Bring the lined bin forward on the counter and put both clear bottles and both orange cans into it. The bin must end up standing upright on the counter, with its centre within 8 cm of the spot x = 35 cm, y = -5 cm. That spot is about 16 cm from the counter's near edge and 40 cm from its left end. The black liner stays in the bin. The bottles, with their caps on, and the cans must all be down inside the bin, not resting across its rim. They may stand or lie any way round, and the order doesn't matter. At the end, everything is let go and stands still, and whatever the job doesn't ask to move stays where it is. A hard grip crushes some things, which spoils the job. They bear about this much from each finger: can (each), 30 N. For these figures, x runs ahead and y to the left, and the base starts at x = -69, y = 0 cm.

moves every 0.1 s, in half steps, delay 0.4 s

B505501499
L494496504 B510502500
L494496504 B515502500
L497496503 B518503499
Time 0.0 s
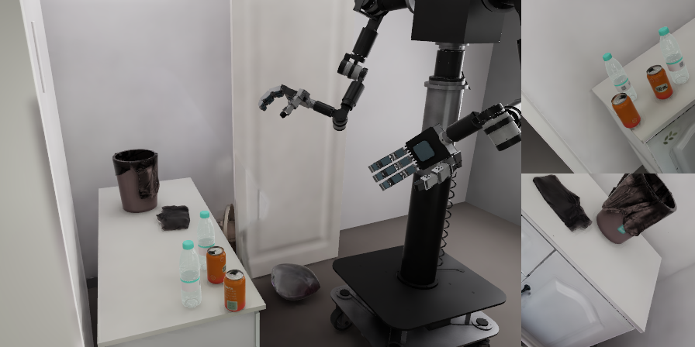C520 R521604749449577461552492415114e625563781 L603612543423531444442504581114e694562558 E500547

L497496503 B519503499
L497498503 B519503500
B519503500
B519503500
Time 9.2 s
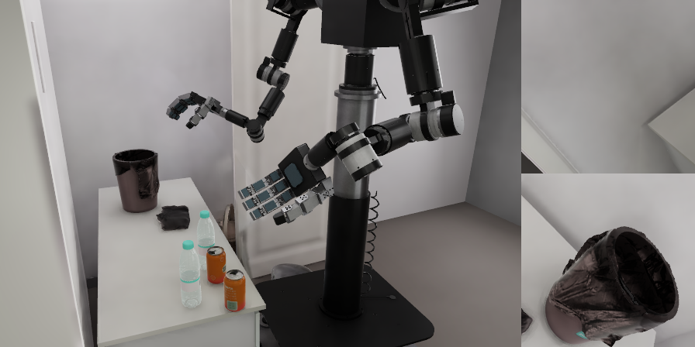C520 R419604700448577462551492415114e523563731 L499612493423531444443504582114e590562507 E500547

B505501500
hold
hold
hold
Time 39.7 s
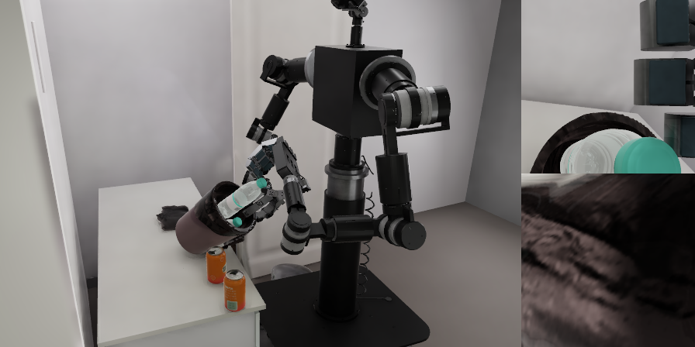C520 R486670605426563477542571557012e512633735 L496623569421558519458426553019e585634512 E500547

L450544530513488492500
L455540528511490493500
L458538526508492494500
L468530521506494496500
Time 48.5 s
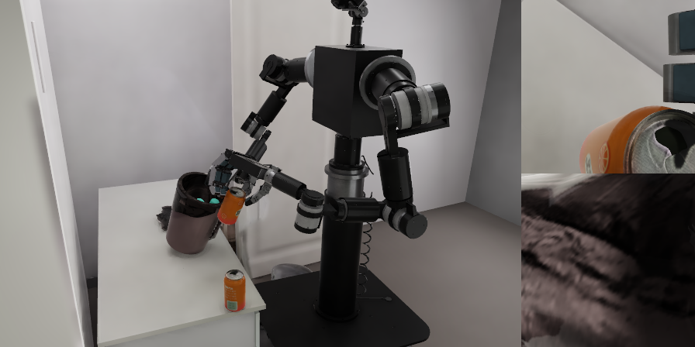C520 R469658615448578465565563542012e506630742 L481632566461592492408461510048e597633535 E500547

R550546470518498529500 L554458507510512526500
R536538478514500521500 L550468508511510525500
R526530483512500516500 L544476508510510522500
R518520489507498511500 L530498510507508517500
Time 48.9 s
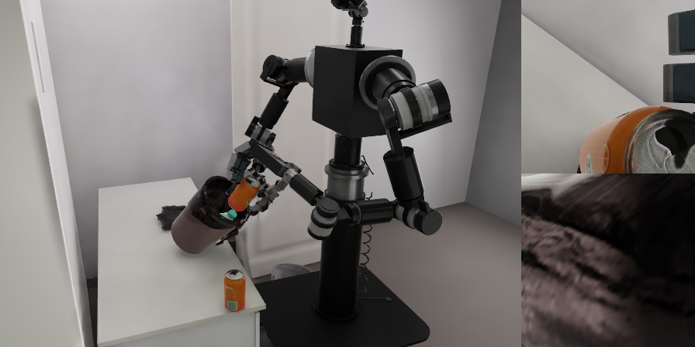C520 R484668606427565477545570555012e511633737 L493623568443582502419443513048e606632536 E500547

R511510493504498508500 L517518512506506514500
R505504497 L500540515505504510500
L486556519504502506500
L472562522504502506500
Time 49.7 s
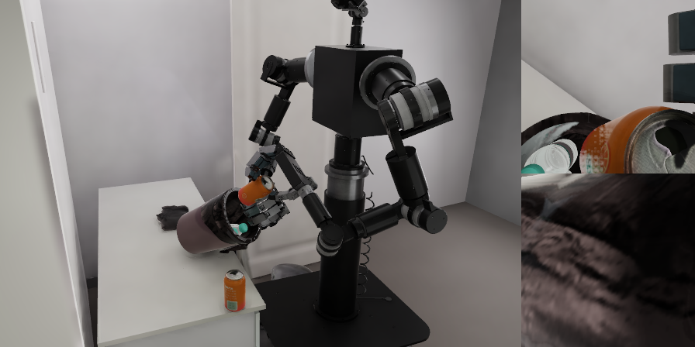C520 R491676602418555482534570563012e515634731 L499631572426566515435425513048e605632536 E500547

Re511500499 L455538528506502508500
Re511500499 L463532524504502506500
L470522520
L479514514501500503510
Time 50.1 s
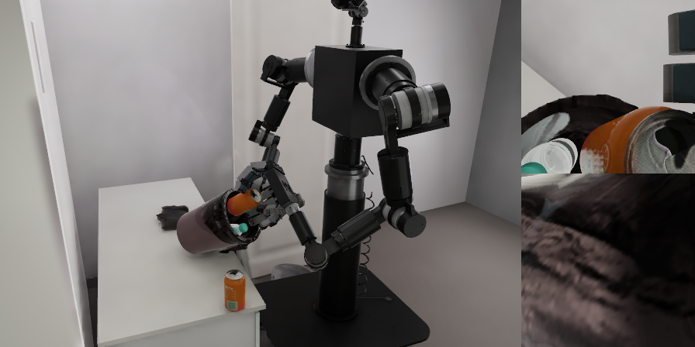C520 R491676602418555482534570563012e515634731 L491642578423561517440421510048e594633537 E500547

L485510508501500503510
L492504504500500500519
L495500503500500500518
L497498501500500500513
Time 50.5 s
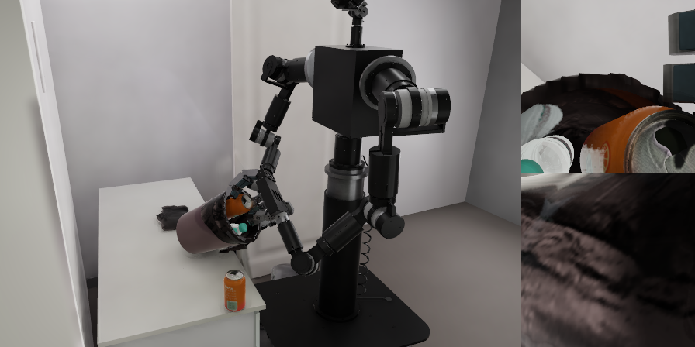C520 R490676602418555482534570563012e516635731 L483648582420558519443418508052e581632537 E500547

L500500500500500500507
hold
hold
hold
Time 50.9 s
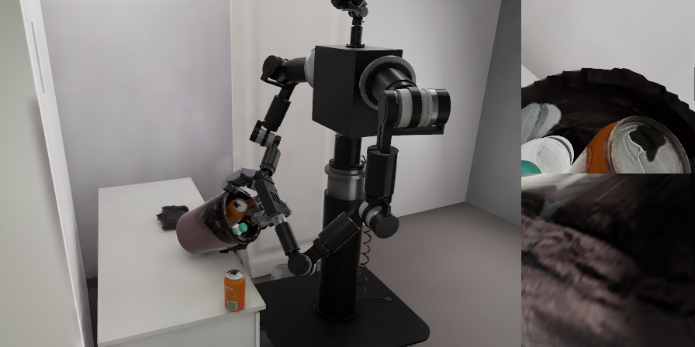C520 R490676602418555482534570563012e516635731 L482649583420557519443418508081e577632536 E500547

hold
hold
hold
hold
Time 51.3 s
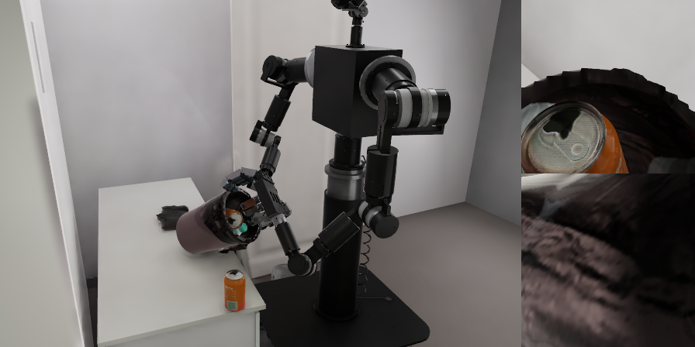C520 R490676602418555483534570563012e516635731 L482649583420557519443418507083e578632536 E500547

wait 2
R501498498 L521484488
R501500498498502499500 L540468475
R498496499 L539468456495496488500
R497490501497500495500 L532468441491492476500
R487482506495500490500 L518472430485488468500
R482476511492502487500 L509474421483486461500
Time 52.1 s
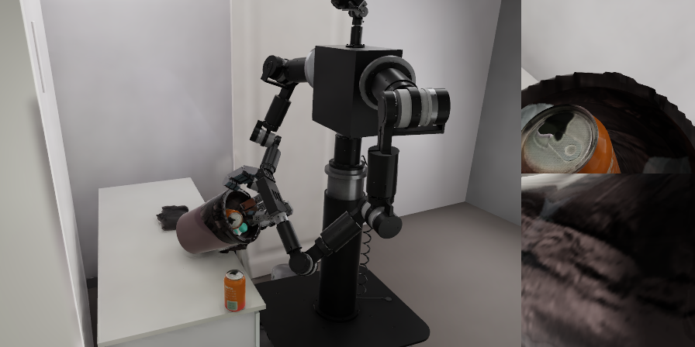C520 R490676602418555483534571562012e516635731 L486646581420556520444417508083e584632536 E500547

R474468517487502481500 L494488414479482455500
R466460521485500476500 L486506407477480448500
R456456526484500472500 L480524405477480448506
R450456530482502471500 L478538405476482450506
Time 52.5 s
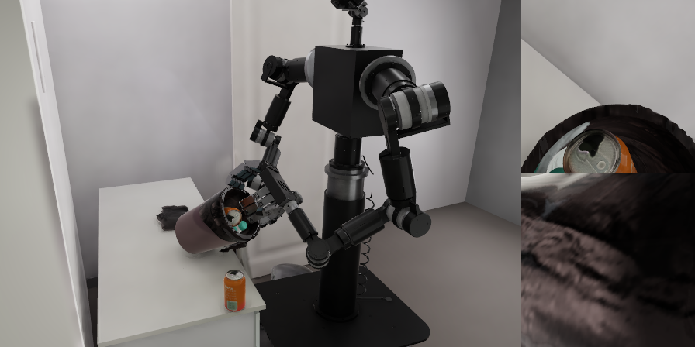C520 R489673603422560481539570559012e515634733 L490639567435575509426434510083e600633534 E500547

R445460533480502470500 L478554407477484455507
R443466534481500469500 L478566407476484457507e452504440
R445474535482500471500 L483558421480486464500e453500457
R448480532485502476500 L485550434484490472500
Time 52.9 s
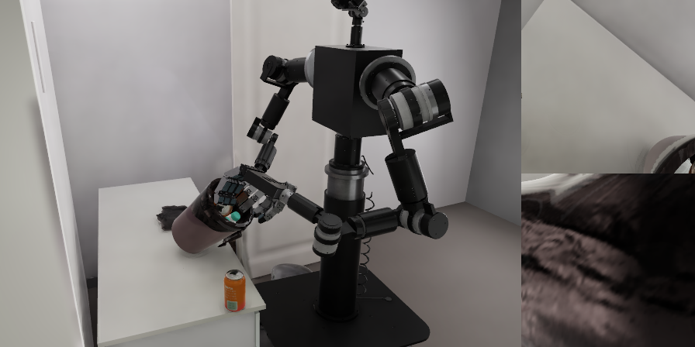C520 R481664608436572472554567551012e512633738 L487644548470595489405471506089e603634524 E500547

R459488524487502481500 L492528466492496485500
R464492520490502484500 L495506490
R477494512495502490500
R487496508496500494500
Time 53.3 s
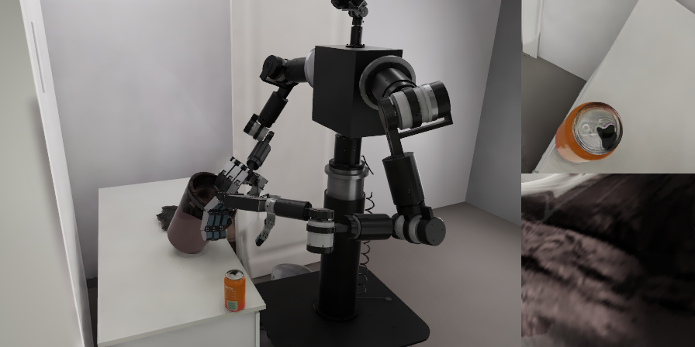C520 R470658615453579462568561542012e508631743 L483656531499597475400499498095e596635513 E500547

R494498504
R496498501
hold
hold
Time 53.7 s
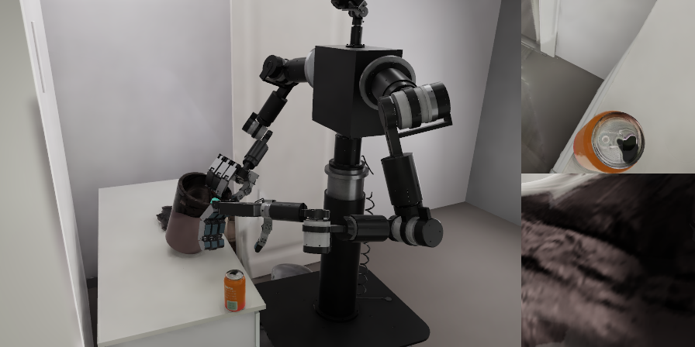C520 R465656618460581457573557538012e506630744 L483658529501596473400500498095e593635510 E500547

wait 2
L496520494
L493542489
L491556489
L487562487
L489564490503498499500
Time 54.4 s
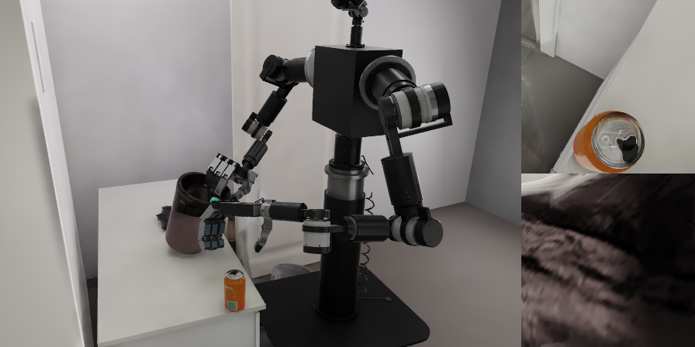C520 R465656618460581457573557538012e506630744 L483658529501596473400500498095e593635510 E500547

L492560493
L495550496
L494540500
L492528504500500500490
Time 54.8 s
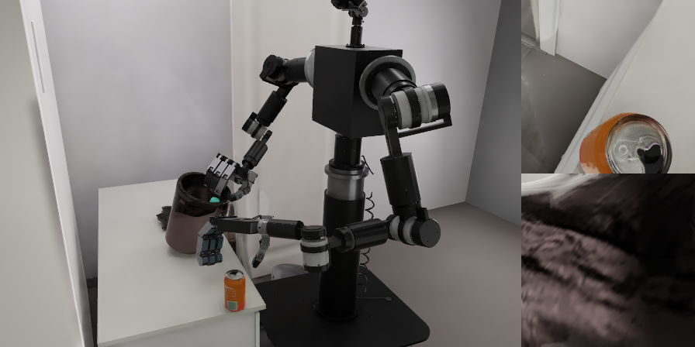C520 R465656618460581457573557538012e506630744 L481671526501596473400501498095e592635512 E500547

L492520506500500500490
L494512506500498500490
L494506506500498500487
L494502504500500500488
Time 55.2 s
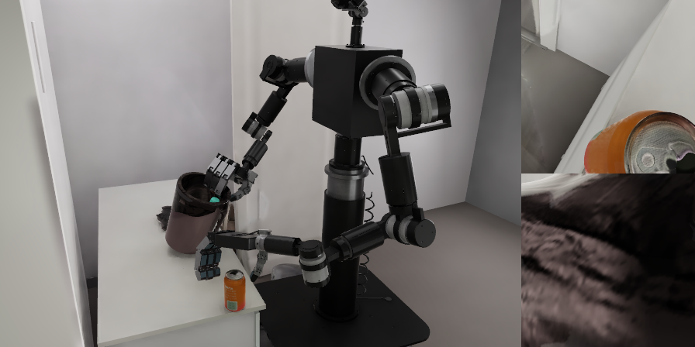C520 R465656618460581457573557538012e506630744 L479682526501596473400501497083e590635515 E500547

L495498503500500500485
L497492501500500500491
L498488499500500500490
L500470500
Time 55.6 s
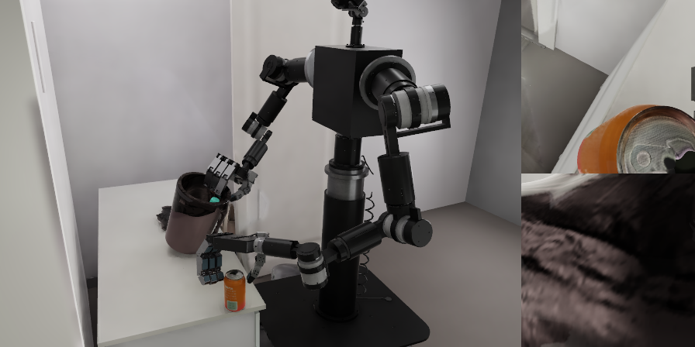C520 R465656618460581457573557538012e506630744 L478684527501596474400501497058e589635516 E500547

L500454500
L499436497
L501426498e494498492
L499428497e489498494
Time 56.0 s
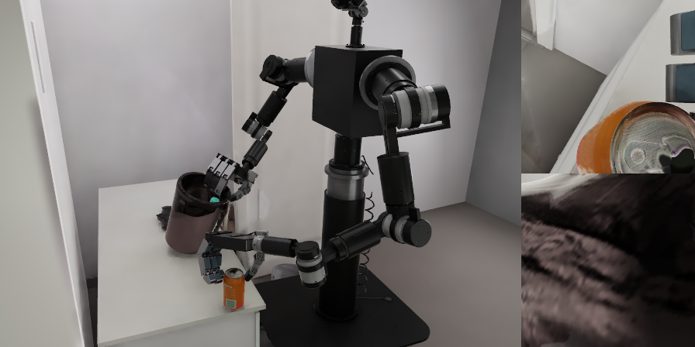C520 R465656618460581457573557538012e506630744 L477681528501596474400501497048e589635516 E500547

L499436497
L499464497
L501490498
hold
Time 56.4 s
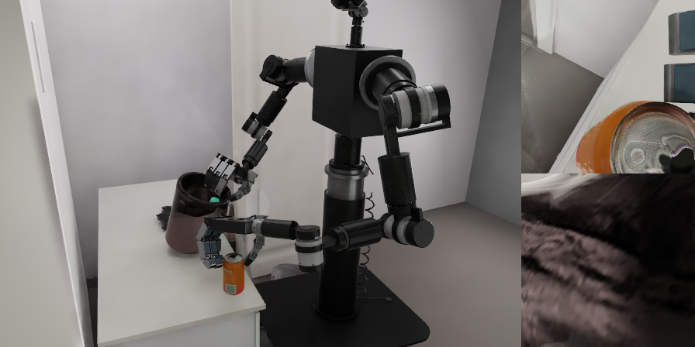C520 R465656618460581457573557538012e506630744 L477666528502597474400501497048e589635513 E500547

hold
hold
R506500496503500503500 L512484516503504509500
R511502493504500508500 L525468533508508520500
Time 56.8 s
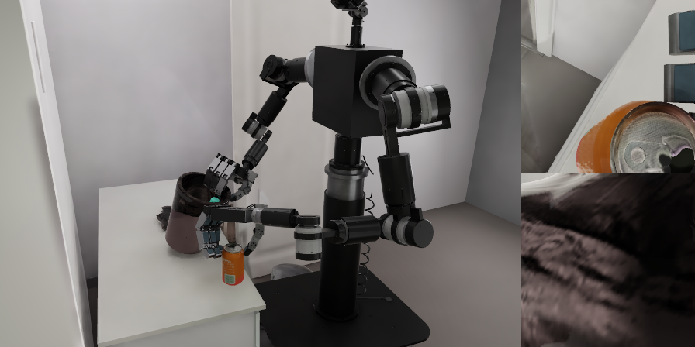C520 R465656618460581457573557538012e506630744 L477661528501597474400501497048e589635513 E500547

R524506485508500513500 L539458548513512525500
R534508479511500518500 L546450553514512530500
R550516470515500524500 L549446558516514530500
R560524464520500529500 L550444560515514532500
R563534461521498532500 L548444560515514532500
R560542463521498534500 L550444560517514533500
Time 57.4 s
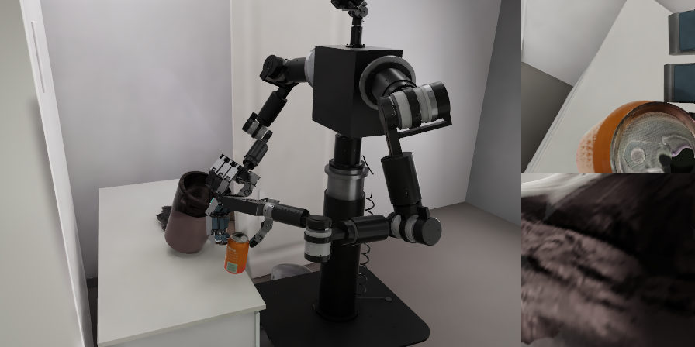C520 R468658616451579462567561541012e507631743 L484653536481596481402482504048e597635518 E500547

R555546465521500534500 L549444558515514532500
R550550470519500531500 L549444558515514532500
R539542477515500524500 L545448556515514532500
R531536481514500521500 L542452558515514532500
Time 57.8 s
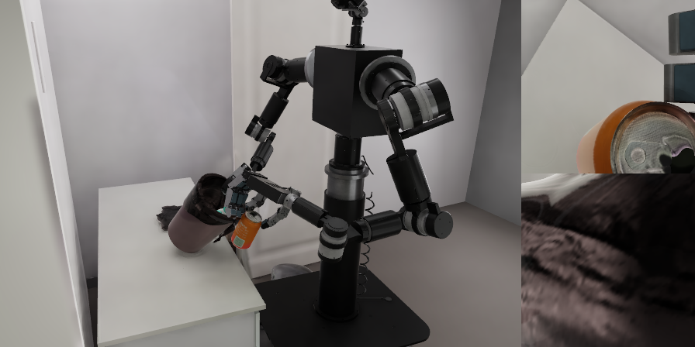C520 R479663609435571472553568550012e511632739 L492642547459591492409460510048e606634525 E500547

R519524487510500514500 L523470554511510525500
R513514494504498508500 L509484549508508520500
R505504497 L488506544507506517500
L474524542506506513500
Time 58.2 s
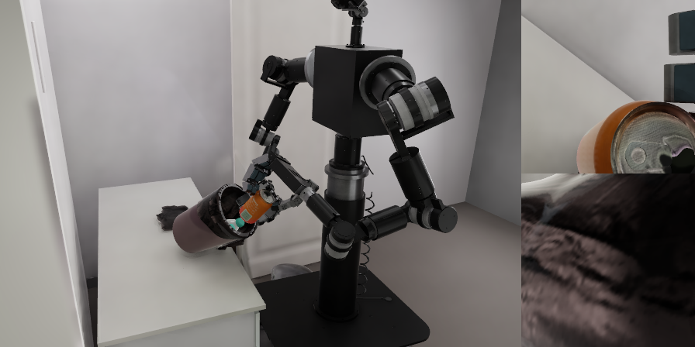C520 R488674603421558482538571560012e515634733 L502631559438578506423437514048e612632532 E500547

L459538537506502508500
L449548534506500506500e434504516
L449546534506502508500
L451544535507502511500
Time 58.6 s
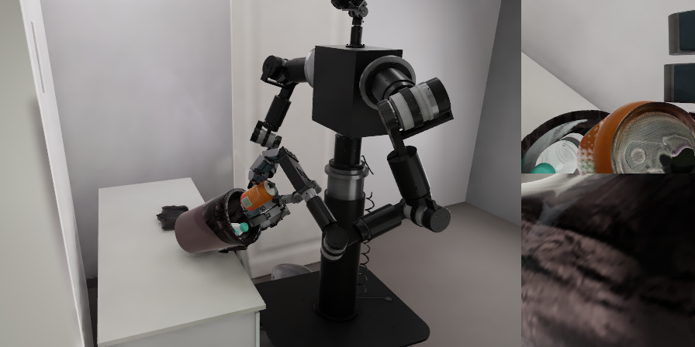C520 R491677602418555483534570563012e517635731 L503630570427567514434426514048e609631536 E500547

L455538529505500510500
L458534526506500508500
L466526521504502506500
L474520517
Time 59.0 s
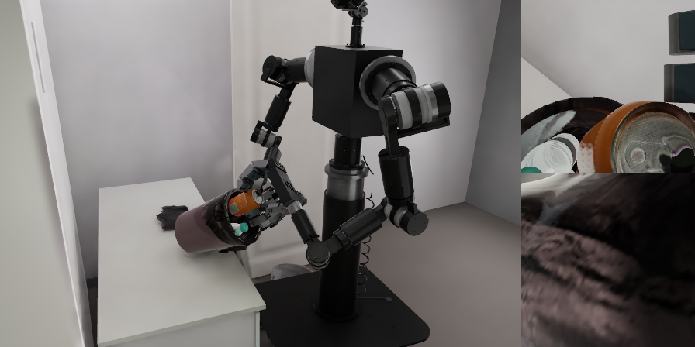C520 R491677602418555483534570563012e517635731 L491642578423561518440421510048e593632539 E500547

L482512511500500500511
L489508509500500500511
L492504504500500500519
L497500501500500500517
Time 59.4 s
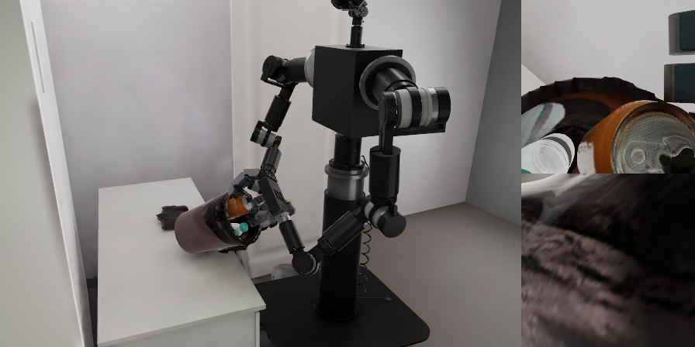C520 R491677602418555483534570563012e517635731 L484648582420557519443418508048e581632538 E500547

L500500500500500500513
L500500500500500500507
hold
hold
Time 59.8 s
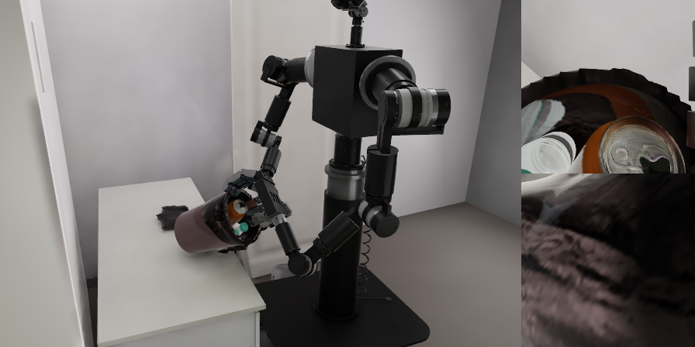C520 R491677602418555483534570563012e517635731 L482649583421557520443418508075e577631538 E500547

hold
hold
hold
hold
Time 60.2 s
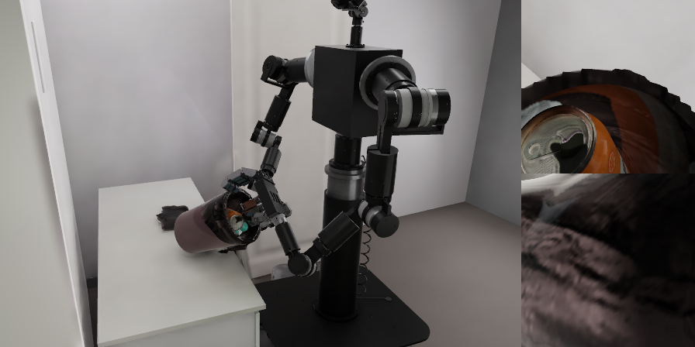C520 R490677602418554483534570563012e517635731 L482649583420557520443418508082e578632537 E500547

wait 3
R497496501499500496500 L516486488
R494490504498500493500 L534472479
R484480510495502490500 L548462469
R479472514490502484500 L552458462
R467460519486500477500 L551450458
R459454523483500474500 L547446458
R445450533479502468500 L542440455
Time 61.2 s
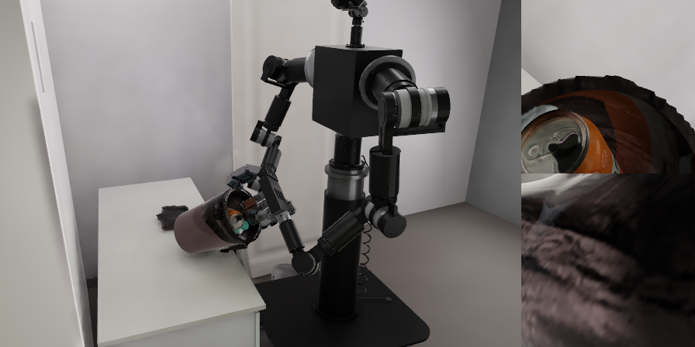C520 R491675602420558482537570561012e516634732 L487645581420557520444418509082e584632537 E500547

R435446540476502463500 L537436451
R427456546477500461500 L532438453
R419464550475500460500 L531442457
R420470546473502460500 L526452464
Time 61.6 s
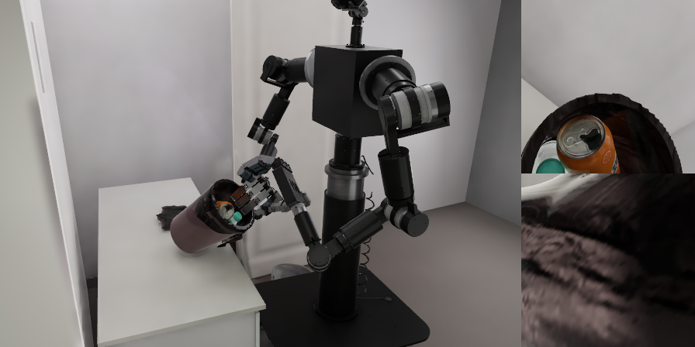C520 R482665607435571473553567552012e512633738 L498632571420557520444418509082e599633537 E500547

R423478543475502460500 L520460471
R436486530476502463500 L509480484
R446490516477502465500 L503494497
R463494505481502469500
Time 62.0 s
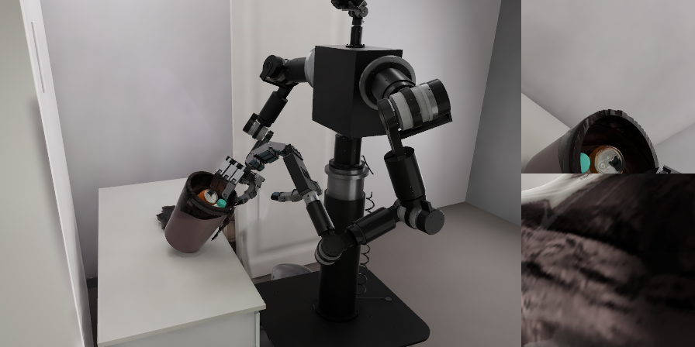C520 R466657617459581458572557539012e507631743 L504620562420557520444418508082e606633534 E500547

R474498496483502474500 Le493500508
R485500489489500482500 Le493500508
R494500486494500492500
R499500489
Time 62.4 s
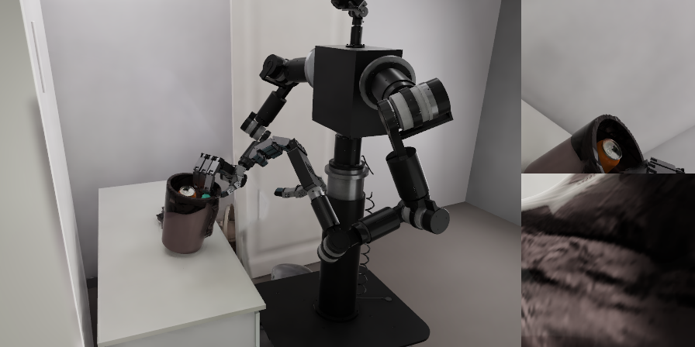C520 R454654622480581445586541530012e504630741 L506617560420557519444418508082e608632533 E500547

R503500490
R501500496
hold
hold
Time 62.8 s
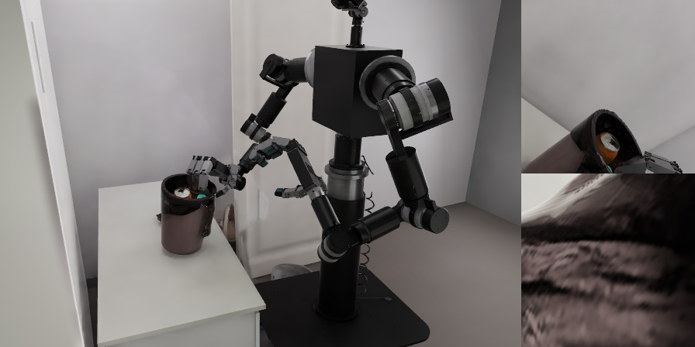C520 R452654620487579440589536528012e504631737 L506617560420557519443418508082e608632534 E500547

hold
R498500506496500499500
R497500516492500499500
R494498525488498498500
R490498532485494495500
R482498530485490493500
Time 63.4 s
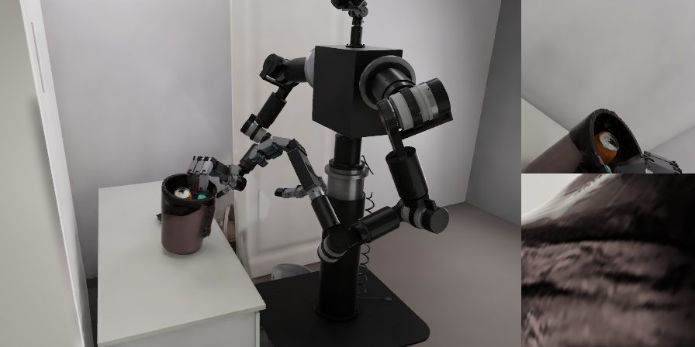C520 R453654619488578439590535527012e504631736 L506617560420557519443418508082e607632534 E500547

R480498523490488493500
R487496515494486494500
R491498510497482497500
R494498504500482500500
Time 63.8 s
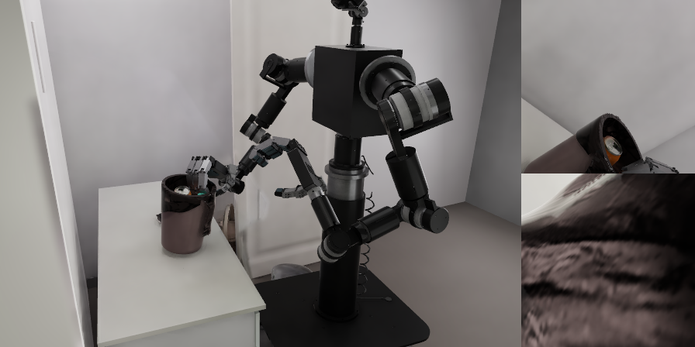C520 R451654626494572431590535528012e502631735 L506617560420557519443418509082e607632534 E500547

R496498501501484503500
R491498495503486497500
R483496493504486493500
R475496492505490491500
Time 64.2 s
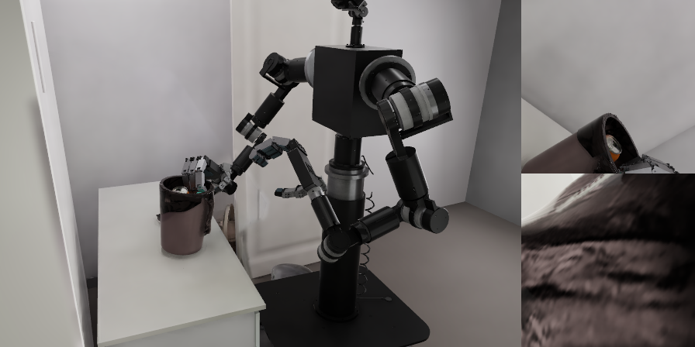C520 R449654627504570428587532536012e498630732 L506617560420557519443418509082e607632534 E500547

R473498491506494489500
R477498493506498489500
R483498495502500492500
R490498497
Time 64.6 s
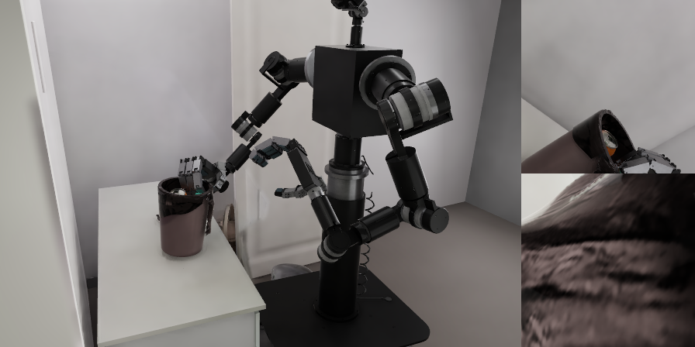C520 R446654626516571431584527547012e492628730 L506617560420557519443418509082e607632534 E500547

hold
hold
hold
R500500500500500500506
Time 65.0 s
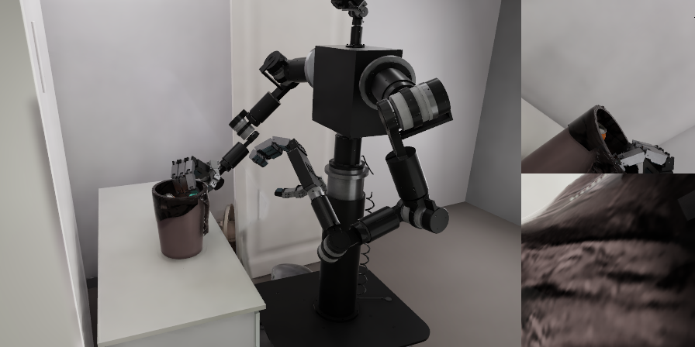C520 R442654626521571433585521549012e489626730 L506617560420557519443418509082e607632534 E500547

R501500498500500500506
R501498498
R502498501
hold
hold
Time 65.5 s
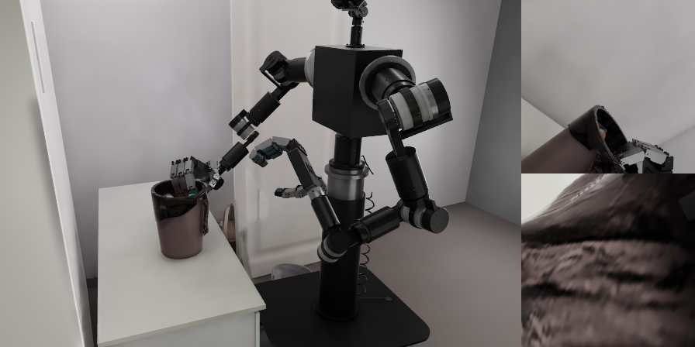C520 R442654625520571433585521549017e489626730 L506617560420557519443418509082e607632534 E500547

R500498500500500500510
R500498500500500500510
hold
hold
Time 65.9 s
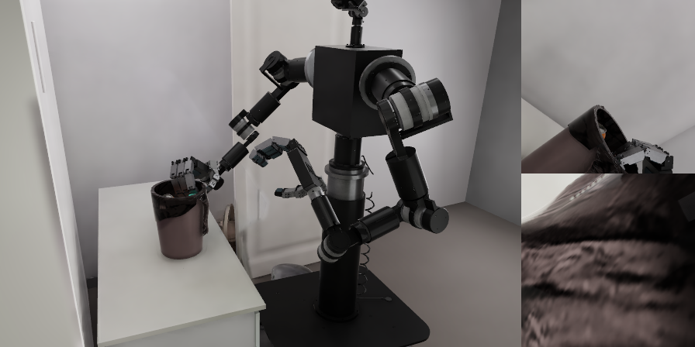C520 R442654625520571433585521548017e489626730 L506617560420557519443418509082e607632534 E500547

hold
hold
R500498500500500500514
R500496500500500500514
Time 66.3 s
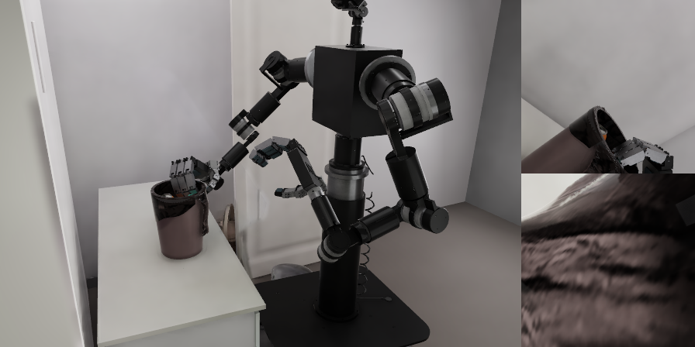C520 R442654625520571433585521548026e489626730 L506617560420557519443418509082e607632534 E500547

R501486504500500500515
R504478508500500500511
R505460512500500500507
R505446516
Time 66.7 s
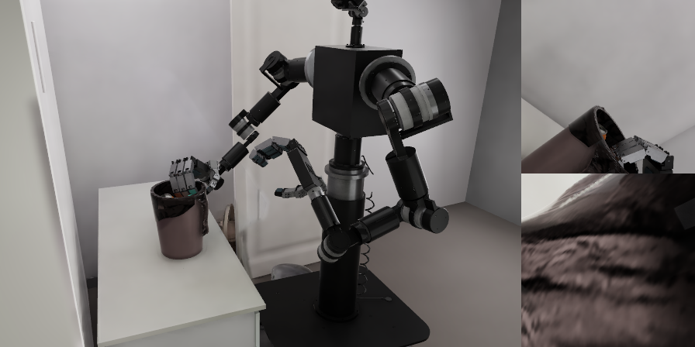C520 R442653625520571433585521549041e489626732 L506617560420557519443418509082e607632534 E500547

R510434528
R515430538
R523428554502500501510
R526434563502500501510
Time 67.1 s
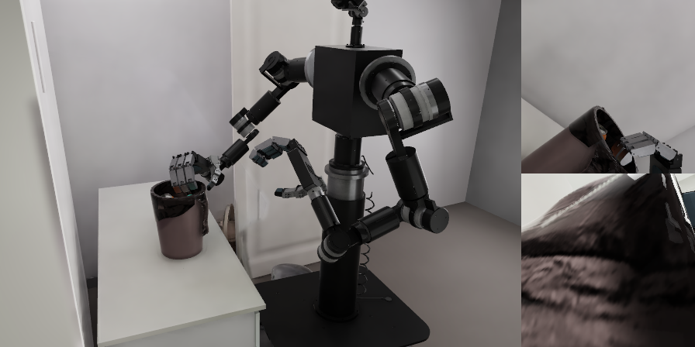C520 R443647626520571433585522549055e490625739 L506617560420557519443418508082e607632534 E500547

R530444571501500498513
R532454577501500498511
R530464569500500500508
R526472557502500501505
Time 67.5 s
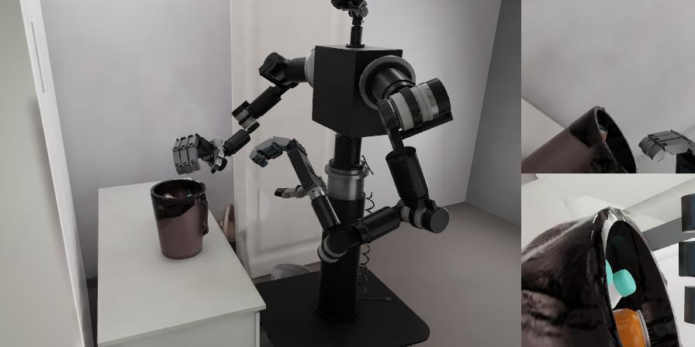C520 R448630637520571433584522549065e492618758 L506617560420557519443418508082e607632534 E500547

R514484530
R504494508
hold
hold
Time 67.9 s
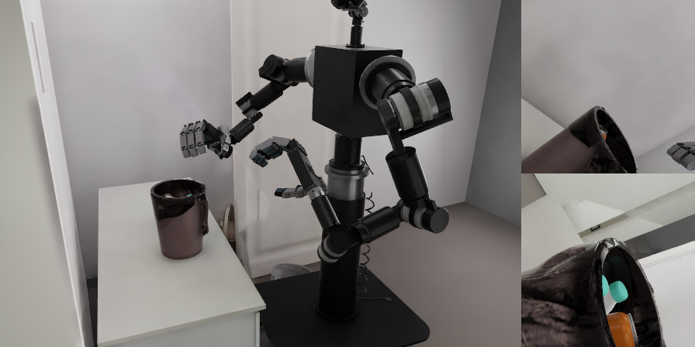C520 R454622651521572433585521549081e495611772 L506617560420557519443418509082e607632534 E500547

hold
hold
hold
hold
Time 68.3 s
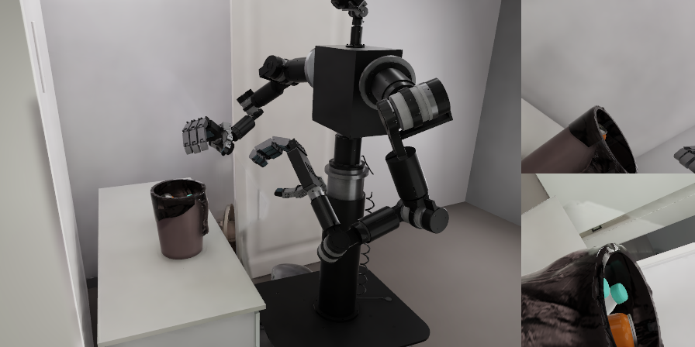C520 R455621652520572434585521549080e496609775 L506617560420557519444418509082e607632534 E500547

hold
hold
hold
hold
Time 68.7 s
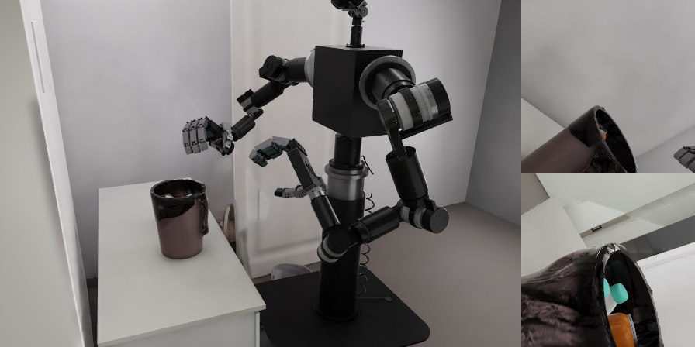C520 R455621652520572434585521549080e496609775 L506617560420557519444418509082e607632534 E500547

hold
hold
hold
hold
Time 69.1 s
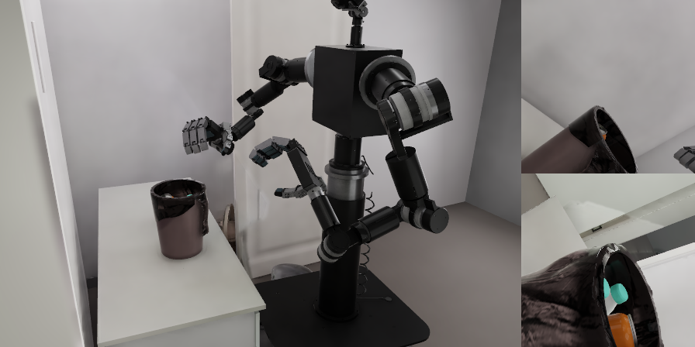C520 R455621652520572434585521549080e496609775 L506617560420557519444418509082e607632534 E500547

done
